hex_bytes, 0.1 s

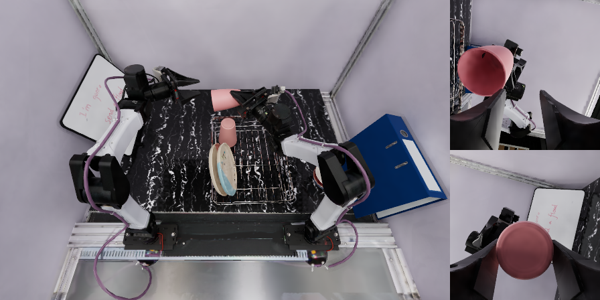R 30 558 554, -60 -17 78, 7 96 26, 61. L -109 500 548, 85 12 52, 2 -98 19, 42. Camera 854, -1 86 51, 100 1 0

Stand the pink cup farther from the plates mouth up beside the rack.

7EA7FB80C8148068215D2800800800800800800846
